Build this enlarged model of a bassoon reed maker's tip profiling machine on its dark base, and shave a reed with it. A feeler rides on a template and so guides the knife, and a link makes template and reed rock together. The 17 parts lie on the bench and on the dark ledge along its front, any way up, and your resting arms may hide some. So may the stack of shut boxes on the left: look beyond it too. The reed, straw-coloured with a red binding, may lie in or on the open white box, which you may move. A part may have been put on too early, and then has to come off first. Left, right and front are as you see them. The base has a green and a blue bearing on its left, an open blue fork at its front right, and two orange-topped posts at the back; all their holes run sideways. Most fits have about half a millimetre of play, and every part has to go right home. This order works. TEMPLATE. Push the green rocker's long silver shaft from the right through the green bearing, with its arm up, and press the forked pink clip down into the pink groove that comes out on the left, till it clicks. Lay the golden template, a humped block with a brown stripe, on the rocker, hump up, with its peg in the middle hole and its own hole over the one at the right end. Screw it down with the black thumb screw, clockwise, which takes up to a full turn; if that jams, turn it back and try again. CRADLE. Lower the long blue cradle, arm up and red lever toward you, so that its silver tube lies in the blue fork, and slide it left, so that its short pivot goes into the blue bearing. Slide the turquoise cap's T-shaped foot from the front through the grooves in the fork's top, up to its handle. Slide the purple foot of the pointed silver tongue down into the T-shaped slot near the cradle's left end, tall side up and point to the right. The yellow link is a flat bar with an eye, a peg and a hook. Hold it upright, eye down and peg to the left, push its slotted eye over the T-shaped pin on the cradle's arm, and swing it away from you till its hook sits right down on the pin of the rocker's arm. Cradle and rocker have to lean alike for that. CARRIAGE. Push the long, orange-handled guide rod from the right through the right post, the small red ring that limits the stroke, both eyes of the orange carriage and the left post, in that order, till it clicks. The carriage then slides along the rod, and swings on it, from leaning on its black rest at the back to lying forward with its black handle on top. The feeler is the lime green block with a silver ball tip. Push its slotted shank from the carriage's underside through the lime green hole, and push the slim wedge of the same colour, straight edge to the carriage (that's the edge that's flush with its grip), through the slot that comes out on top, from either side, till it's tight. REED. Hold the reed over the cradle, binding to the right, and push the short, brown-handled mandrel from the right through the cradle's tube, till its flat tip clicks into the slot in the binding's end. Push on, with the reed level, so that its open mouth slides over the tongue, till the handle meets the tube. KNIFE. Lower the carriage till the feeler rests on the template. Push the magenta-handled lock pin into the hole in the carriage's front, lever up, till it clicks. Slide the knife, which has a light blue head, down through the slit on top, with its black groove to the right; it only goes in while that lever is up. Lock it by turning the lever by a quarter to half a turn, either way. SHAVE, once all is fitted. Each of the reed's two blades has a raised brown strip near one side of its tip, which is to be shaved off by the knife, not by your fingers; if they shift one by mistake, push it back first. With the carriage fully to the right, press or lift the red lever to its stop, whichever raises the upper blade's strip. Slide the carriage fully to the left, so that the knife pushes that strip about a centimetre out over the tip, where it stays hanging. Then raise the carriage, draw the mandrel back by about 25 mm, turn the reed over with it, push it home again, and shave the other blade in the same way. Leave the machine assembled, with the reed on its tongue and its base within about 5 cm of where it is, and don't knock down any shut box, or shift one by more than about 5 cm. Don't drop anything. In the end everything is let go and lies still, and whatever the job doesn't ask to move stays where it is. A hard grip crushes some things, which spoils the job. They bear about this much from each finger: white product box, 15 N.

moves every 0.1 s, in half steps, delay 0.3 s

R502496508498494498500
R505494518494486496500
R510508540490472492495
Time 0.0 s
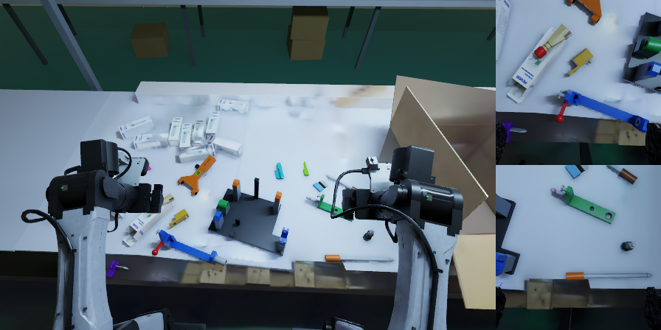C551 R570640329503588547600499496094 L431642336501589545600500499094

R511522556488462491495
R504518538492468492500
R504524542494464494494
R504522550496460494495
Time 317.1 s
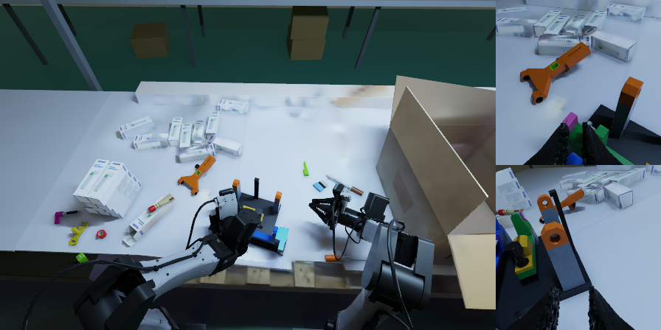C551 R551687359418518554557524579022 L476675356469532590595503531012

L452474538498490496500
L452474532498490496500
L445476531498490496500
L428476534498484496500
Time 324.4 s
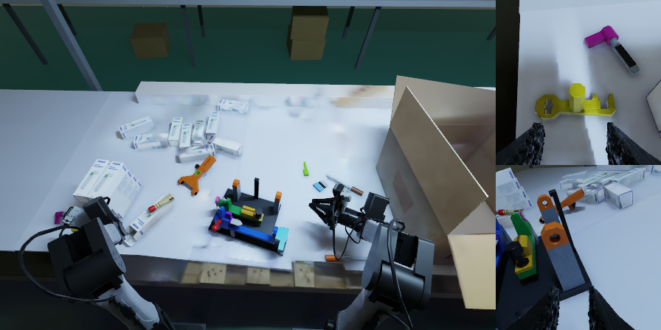C551 R551687359418518554557524579022 L355701343417552520523499597044

L494512508
L496514506
L498514504
L498506502
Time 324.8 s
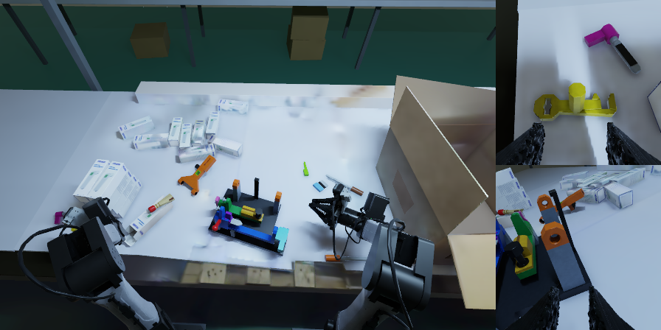C551 R551687359418518554557524579022 L354702343417551521523498597044

hold
hold
L502504498
L502506498
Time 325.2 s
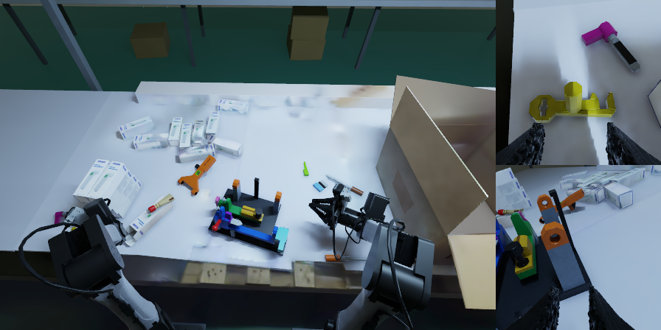C551 R551687359418518554557524579022 L354703344416551521524500597044

L502506496
L502506498
L502504498
L502504498
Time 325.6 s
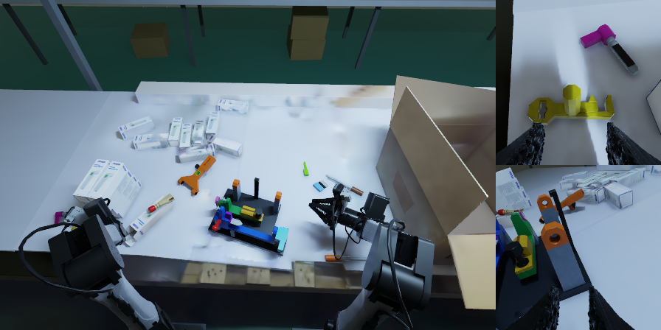C551 R551687359418518554557524579022 L353703344416550522525499597044

L502504498
L502504498
L484514501500500500490
L470524501500500500490
L464524504500500500495
L463508514
L465490524506502506500
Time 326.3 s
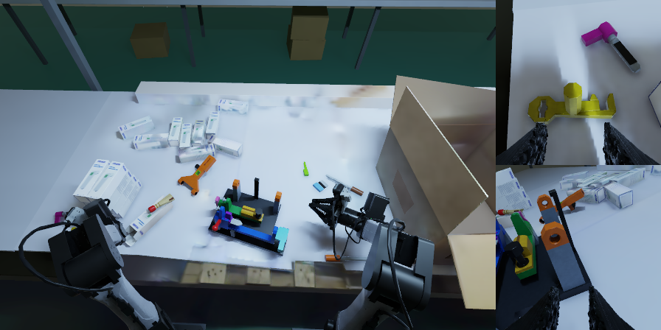C551 R551687359418518554557524579022 L353705344417551521524500597037

L467488526508504508500
L473492519506502506500
L477496515504502504500
L477492517504502504500
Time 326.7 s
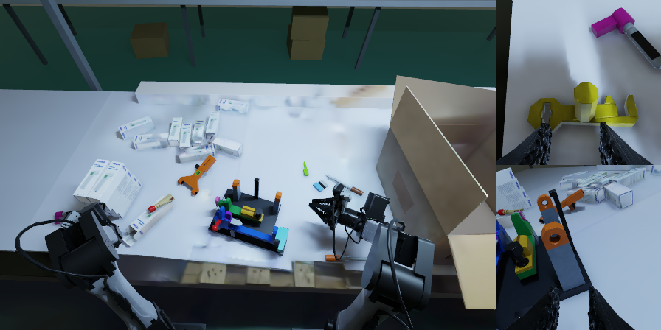C551 R551687359418518554557524579022 L348710343417553519523501597035

L477490517504502504500
L477492517504502504500
L481492515504502504500
L487490513
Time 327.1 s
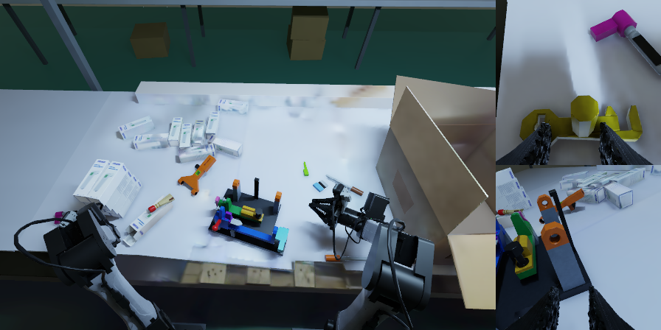C551 R551687359418518554557524579022 L345712344417552520524501597035

L490488510504502504500
L492488510
L492488510
L492488510
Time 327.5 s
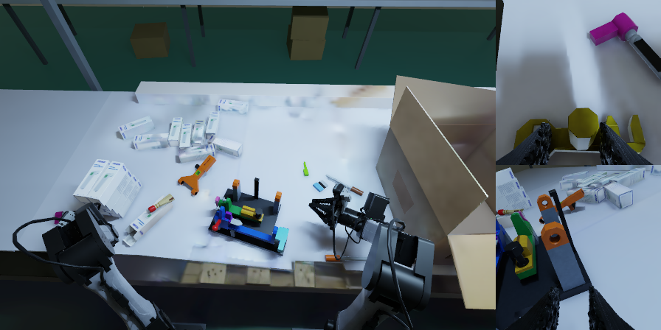C551 R551687359418518554557524579022 L344712345417552520524500597035

L492488508
L494492506
L496496502
hold
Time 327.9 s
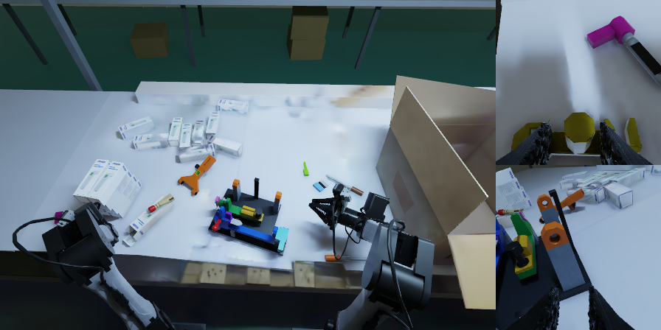C551 R551687359418518554557524579022 L343712346417551521524500597035

hold
hold
L500500500500500500465
L502500500500500500465
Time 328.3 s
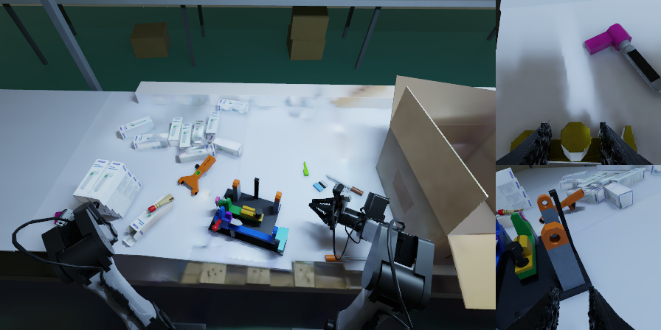C551 R551687359418518554557524579022 L342711346416550522525499597035

L500500500500500500486
L500500500500500500486
L500500500500500500486
hold
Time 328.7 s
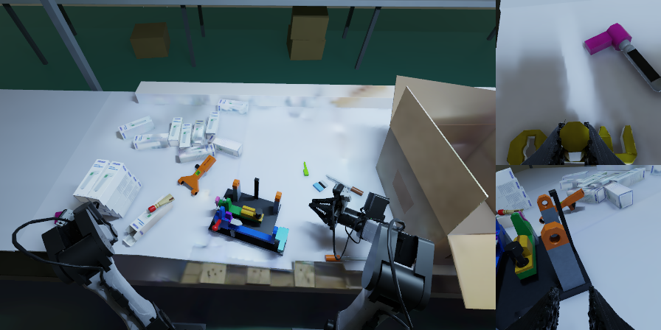C551 R551687359418518554557524579022 L342711346416551522525499597014

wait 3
L500484500
L500468500
L494436500506498502490
L490406498512498503490
L478368495524496507490
L470344491537496510490
L469338485545496510490
L475340483546498508490
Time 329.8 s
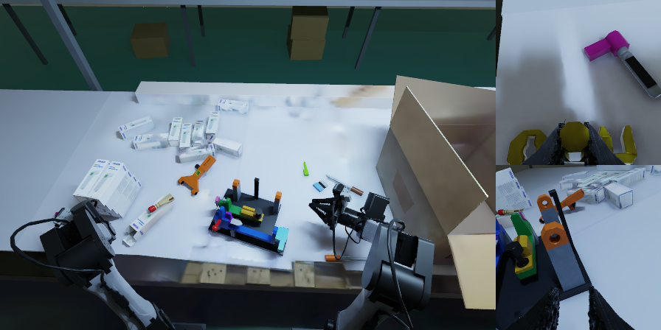C551 R551687359418518554557524579022 L341706346416550522525498597014

L512364499550506504490
L545382516552514499490
L577408528552520495490
L593430527552524489490
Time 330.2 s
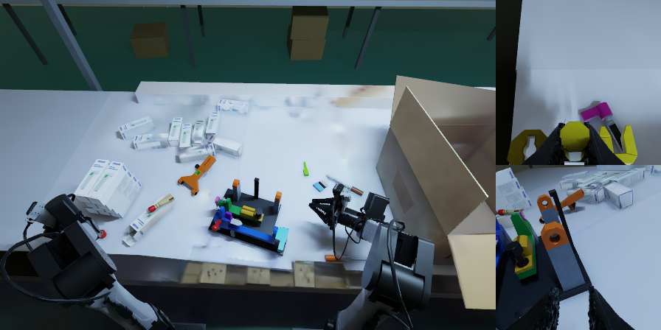C551 R551687359418518554557524579022 L335684344413539528522481596014

L604446531549526488490
L602442529549528488490
L579446520542520492490
L579442516544522492490
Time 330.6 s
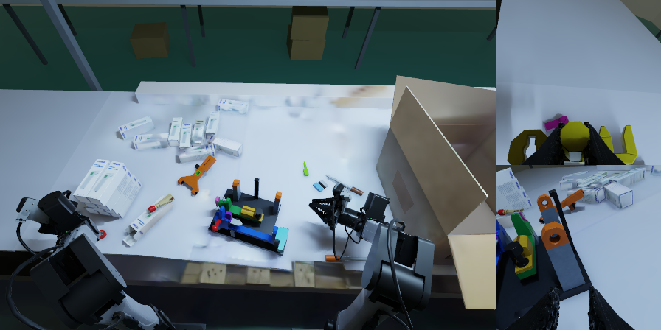C551 R551687359418518554557524579022 L342671347415532543528459587014

L585440516546522492490
L577452512538520492490
L583444512540524492490
L587442510544526490490
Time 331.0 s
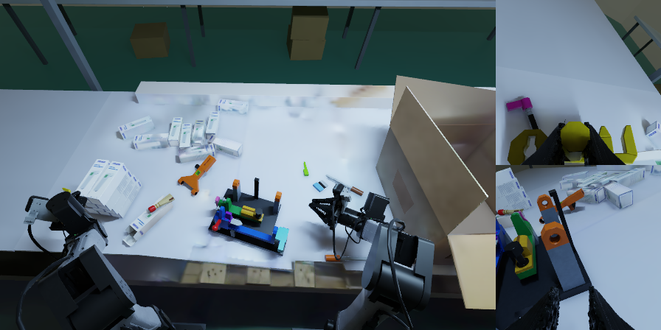C551 R551687359418518554557524579022 L353665350422527556534443575014

L578452504538522490490
L585458516535528488490
L591468524533534484490
L577480520525528487490
